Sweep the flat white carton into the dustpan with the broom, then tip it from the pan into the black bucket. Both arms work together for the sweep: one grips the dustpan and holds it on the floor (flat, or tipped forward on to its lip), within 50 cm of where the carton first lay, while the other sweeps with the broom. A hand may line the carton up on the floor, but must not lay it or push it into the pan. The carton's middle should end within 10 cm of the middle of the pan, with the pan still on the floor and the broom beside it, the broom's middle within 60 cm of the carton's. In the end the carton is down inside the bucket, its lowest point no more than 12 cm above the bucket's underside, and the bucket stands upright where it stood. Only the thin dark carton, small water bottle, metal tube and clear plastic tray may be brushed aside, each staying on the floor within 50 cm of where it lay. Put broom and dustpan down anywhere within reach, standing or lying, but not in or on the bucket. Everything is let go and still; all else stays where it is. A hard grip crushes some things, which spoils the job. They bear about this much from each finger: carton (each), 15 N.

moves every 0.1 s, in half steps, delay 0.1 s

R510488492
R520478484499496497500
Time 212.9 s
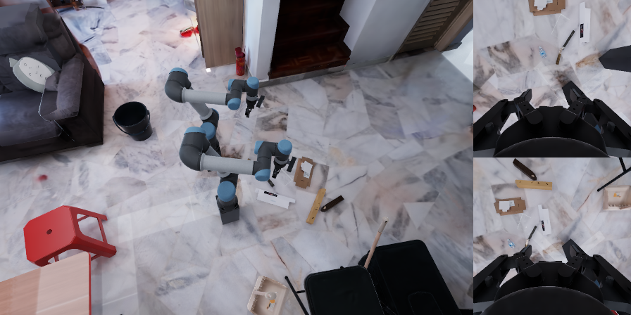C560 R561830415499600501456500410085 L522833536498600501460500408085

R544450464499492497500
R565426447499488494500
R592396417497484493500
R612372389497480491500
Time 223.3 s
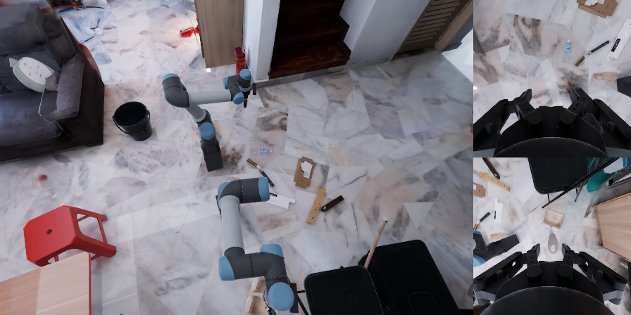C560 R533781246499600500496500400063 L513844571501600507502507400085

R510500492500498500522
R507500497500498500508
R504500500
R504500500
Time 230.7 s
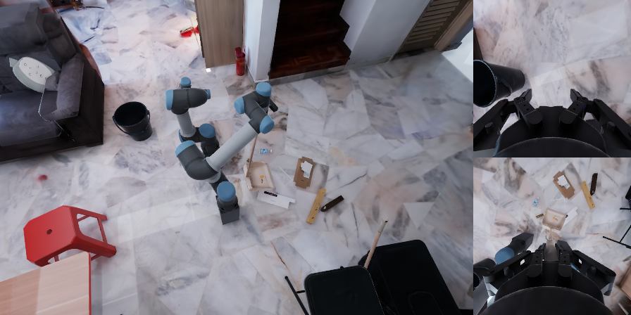C560 R523779466499600499552500414023 L382879604472595517596529499085

R267528473
R267530447
R271530430
R274532423499502502490
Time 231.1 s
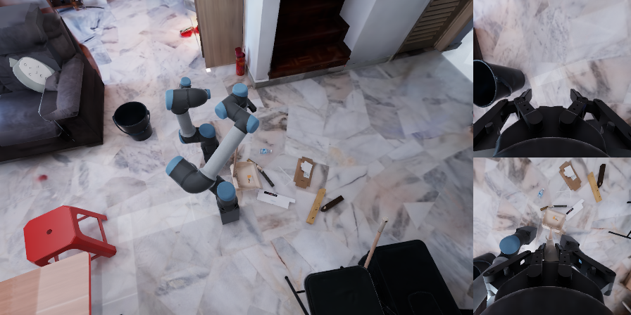C560 R495782463499600499552500415023 L382879604472595517596529499085

R286536421
R300542423499504502490
R328552431500506500490
R351562439500506500490
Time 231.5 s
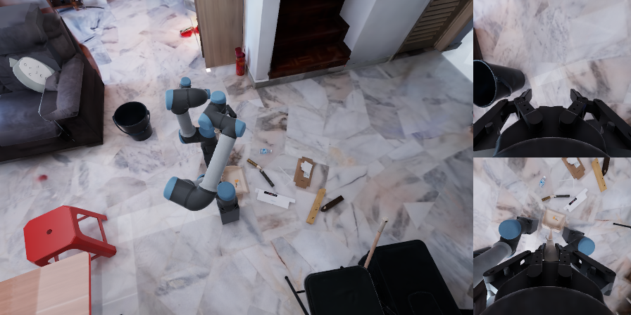C560 R469787454499600499551500414023 L382879604472595517596529499085

R383568453500506500490
R408570462500506500490
R434560474
R451550480
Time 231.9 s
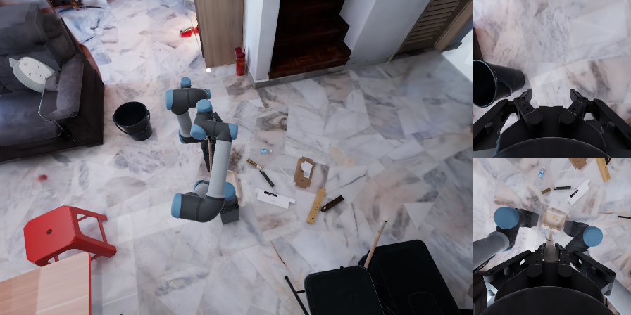C560 R455795448499600499549500413023 L382879604472595517596529499085

R470534488
R481522492
R489512498
R496506500
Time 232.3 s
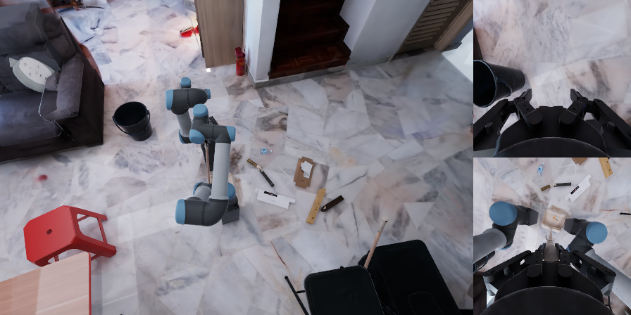C560 R452799446499600499549500413023 L382879604472595517596529499085

R497502501
hold
hold
hold
R499500502500502500540 L494504491498498499500
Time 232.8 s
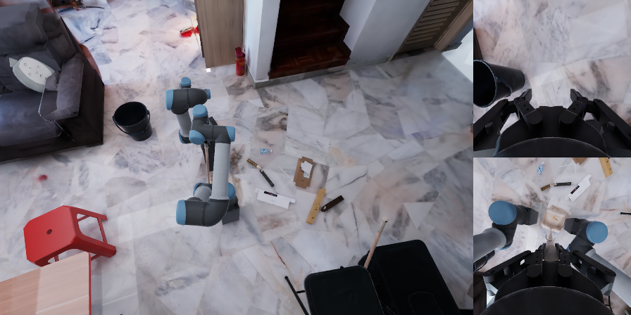C560 R452799446499600499548500413023 L382879604472595517596529499085

R499500502500502500540 L489510483497496501500
R501498503500502500540 L472520463493490500500
R501498503500500500540 L459532442486486500500
R501480503499500502540 L442546413479478499500
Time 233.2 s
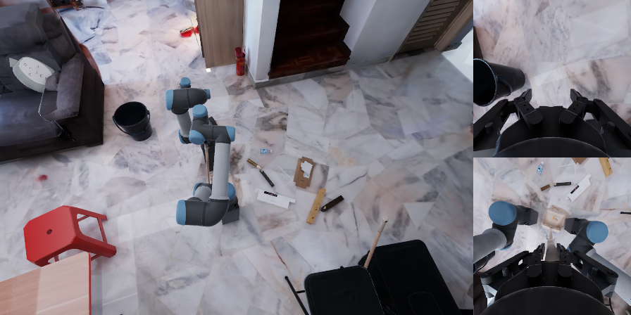C560 R451799446499600499548500412044 L380880602472595515596529501085

R502462501500500500540 L430558388475474498500
R505418503500500500525 L424564367471470498500
R507380507500502500522 L424568353469468497500
R553366551509514497518 L429568342467466495500
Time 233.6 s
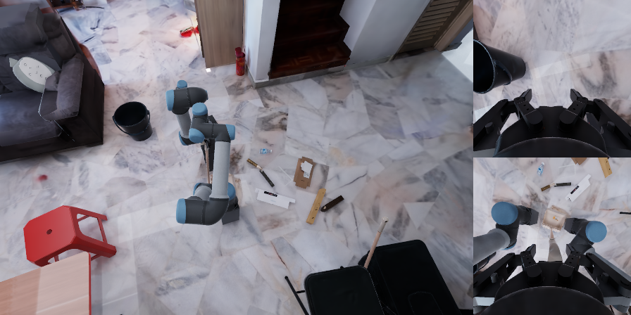C560 R452793447499600499548500412079 L372886589471596503596528509085

R595362592517526492506 L433568335467466493500
R648390632525538487500 L442566329465464492500
R690416656531548482500 L449564324466464490500
R726438658531552477500 L460562322466464490500
